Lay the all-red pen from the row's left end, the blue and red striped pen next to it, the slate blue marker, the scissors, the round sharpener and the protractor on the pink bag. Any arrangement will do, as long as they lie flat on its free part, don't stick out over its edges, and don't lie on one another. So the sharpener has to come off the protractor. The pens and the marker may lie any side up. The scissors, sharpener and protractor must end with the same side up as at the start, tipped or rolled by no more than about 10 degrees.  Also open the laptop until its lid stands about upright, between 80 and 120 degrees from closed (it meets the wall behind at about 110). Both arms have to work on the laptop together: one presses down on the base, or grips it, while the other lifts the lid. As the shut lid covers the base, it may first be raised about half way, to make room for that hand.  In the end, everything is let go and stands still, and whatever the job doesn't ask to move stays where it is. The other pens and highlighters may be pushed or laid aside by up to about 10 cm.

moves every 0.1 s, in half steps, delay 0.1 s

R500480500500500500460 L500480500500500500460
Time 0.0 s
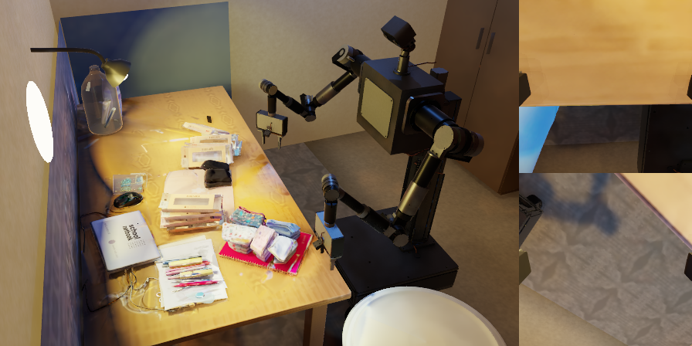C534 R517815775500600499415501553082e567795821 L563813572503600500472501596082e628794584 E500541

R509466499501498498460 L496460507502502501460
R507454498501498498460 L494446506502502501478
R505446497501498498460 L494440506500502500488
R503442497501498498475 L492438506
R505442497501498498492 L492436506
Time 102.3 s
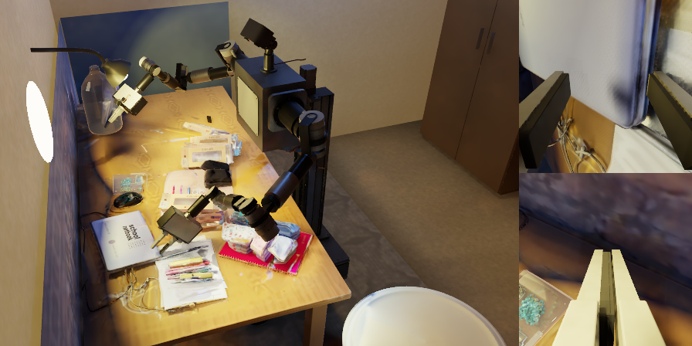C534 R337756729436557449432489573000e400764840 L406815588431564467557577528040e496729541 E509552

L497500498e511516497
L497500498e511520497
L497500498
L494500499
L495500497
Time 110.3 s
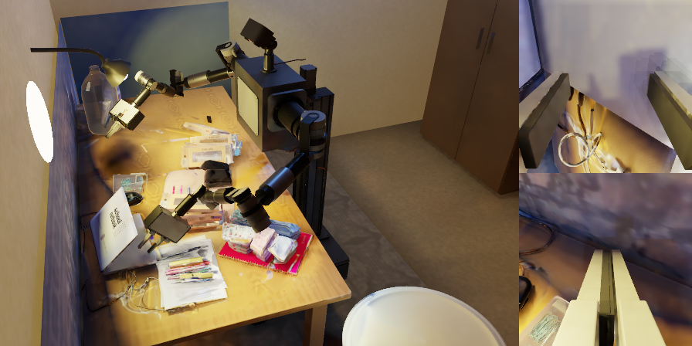C534 R339766702439554442430499571000e397767824 L396811584431565467558576529040e491720542 E509552

R589582264490480501500e488512353
R612574273490478506500e497504356
R622564300492476509500e503498369
R618554333494476510500e509494387
R598540379497480510500e511492416
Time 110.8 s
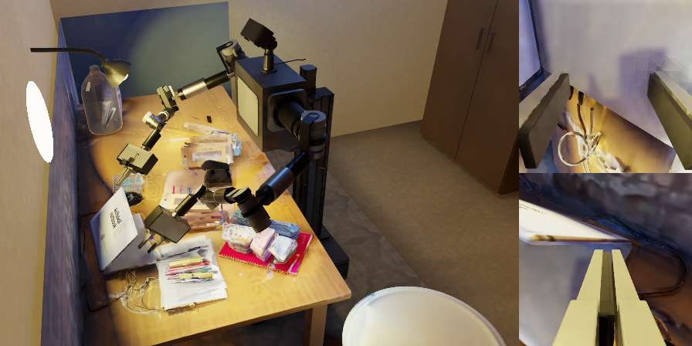C534 R363786645450545426418502557000e395770790 L396811583431565467558576529040e491720542 E509552

R561524434499488506500e508494451
R523508477e504498481
R506500494
hold
hold
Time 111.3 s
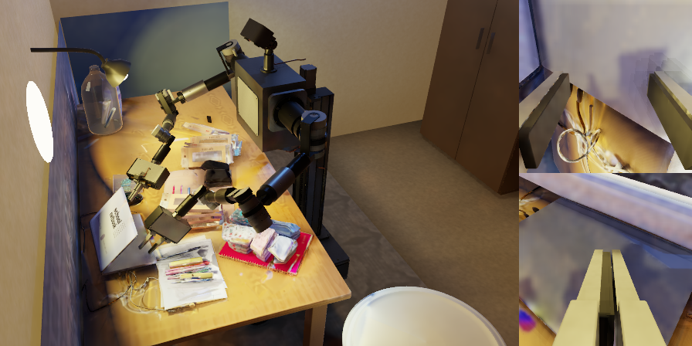C534 R376790631455542421413500550000e397769778 L396811583431565467558576529040e492720542 E509552

hold
R497502498 L502510501
R494504494 L503518502
R494504494e526530492 L508518502
R496504495e536540491 L509514505
R497502493 L508512502
R495498492 L508510502e509520496
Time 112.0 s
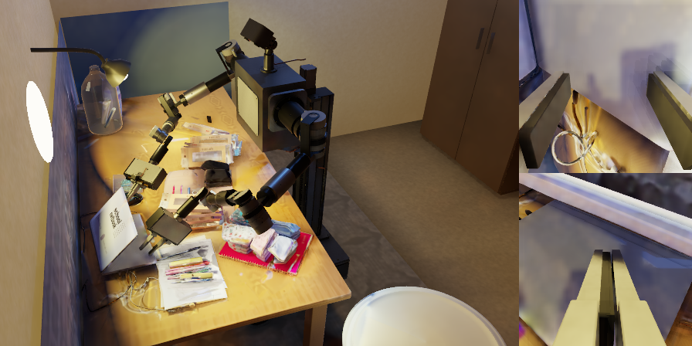C534 R373790630454542422414500551000e400773777 L397812583430563467557577528039e492722543 E509552

R491490492e524522487 L505508503e509520496
R485480493e531528484 L503508502
R491484495 L504508500
R490484494 L504508500
R484480492e519512481 L504506500
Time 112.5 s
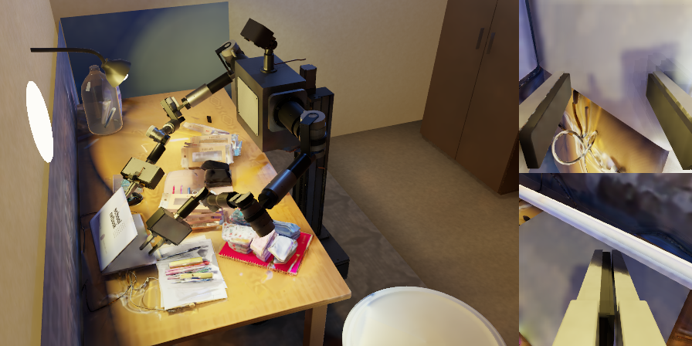C534 R371787628455543422414500550000e404777774 L397812583430563466556578528039e494725542 E509552

R482478491e528518477 L504506500
R489484491 L504508500e509516496
R486484492 L504506500e509518496
R482482491 L504508500
R480480490e513504478 L504508500
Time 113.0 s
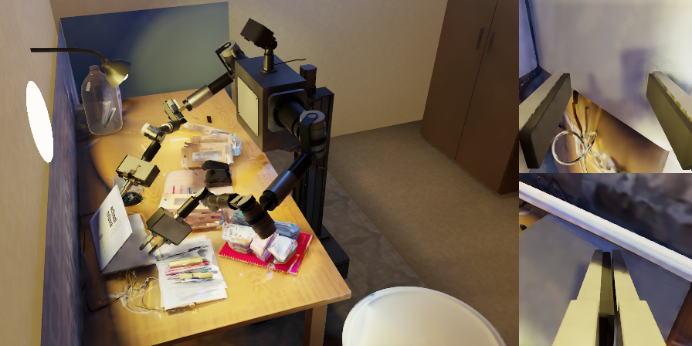C534 R367783626455543422414500550000e407777771 L397812583430563466556578528039e495727542 E509552

R480480490e520508475 L504506500
R486484492 L504508500
R485486491 L504508500
R478484489 L504506500
R478484489e512498477 L504506500e509516496
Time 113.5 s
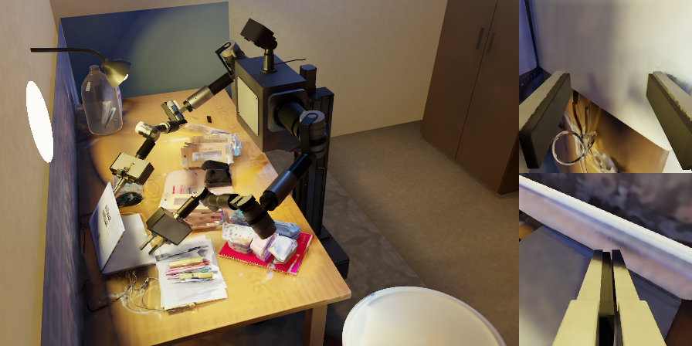C534 R361779624454543422414500550000e408776767 L397812583430563466556578528039e495727542 E509552

R478484489e518502474 L504506500e511518497
R483488490 L504508500
R483490490 L504508500
R478490489 L504506500
R477488488e511494474 L504506500
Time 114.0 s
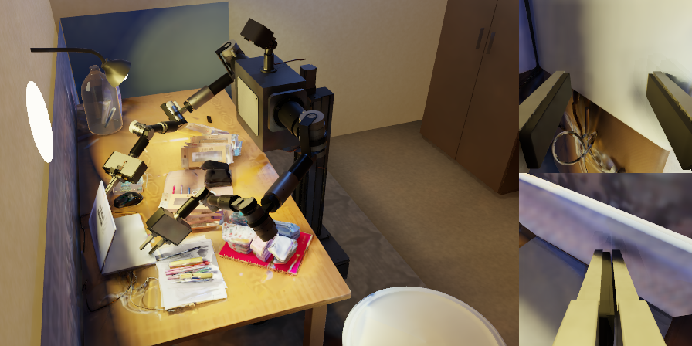C534 R356776621454542422414500550000e409775762 L397812583430563466556578528039e496729541 E509552

R477488488e515498472 L504508500
R484492488 L504508500e508516498
R481492489 L503506502e510518499
R477492488 L504508500
R477492488e507490476 L504508500
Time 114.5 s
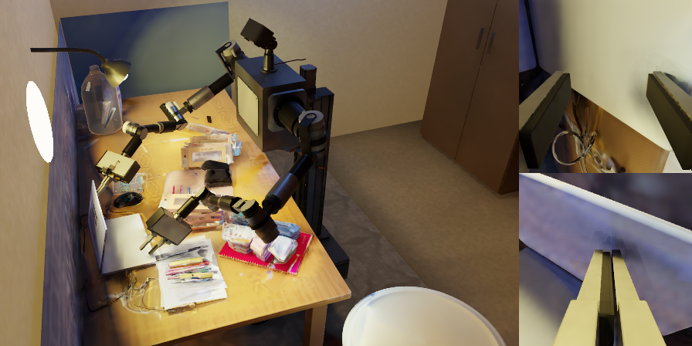C534 R349773618454542422414500551000e409772757 L397812583430563466556578528039e497731541 E509552

R477494488e511492474 L504506500
R481496489 L503506502
R480496490 L504508500
R477498488 L504506500
R475498487e505486477 L504506500e508516498
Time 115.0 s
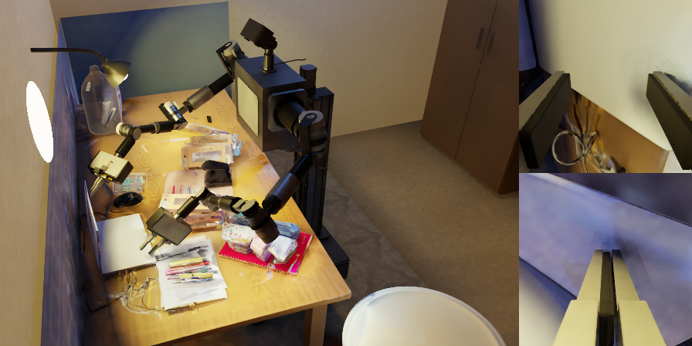C534 R344772616454542422414499551000e410769753 L397812583430563466556578528039e497731541 E509552

R475496487e508486475 L504508500e510518499
R483498490 L504508500
R499496506 L504506500
R509496520 L503506502
R506498513 L502508501
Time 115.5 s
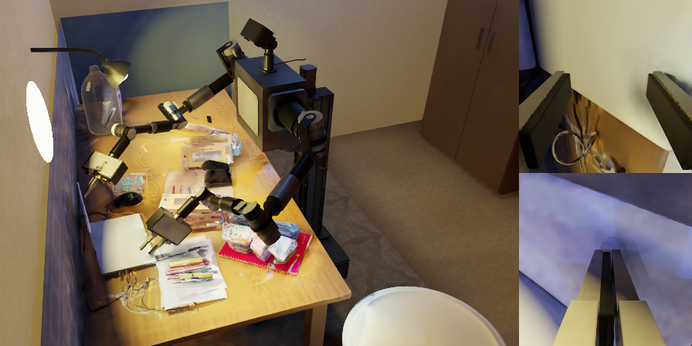C534 R341770614454542421413499550000e410767750 L397812583430563466556578528039e498733541 E509552

R505496510501500498540e513512498 L499496497
R510492515501500498540e513516501 L498484496e508500495
R511490516498500499518 L495478497e508502495
R509490517 L494478499
R508492514 L492480498
